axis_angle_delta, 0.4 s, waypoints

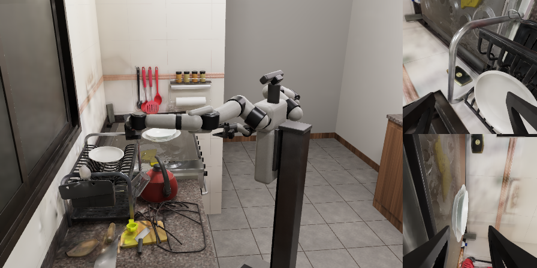R 403 -32 170, 76 63 -14, 10 11 99, 40. L 497 509 303, 67 -41 -62, -51 36 -79, 74. Base. Camera -726 1579 870, 57 -75 -34, -80 -60 0

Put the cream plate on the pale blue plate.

right position: 0.0 0.0 0.0; gripper: 4.0
left position: 0.0 0.0 0.0; gripper: 7.5
base: -0.2 1.9 0.0
